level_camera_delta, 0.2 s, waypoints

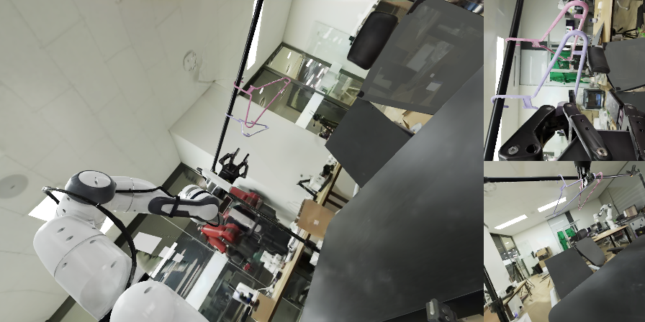R 341 -208 951, 98 2 -17, -2 100 -1, 44. Camera 353, 30 -19 93, 53 85 0

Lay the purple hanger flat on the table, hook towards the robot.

R505492508501499497499
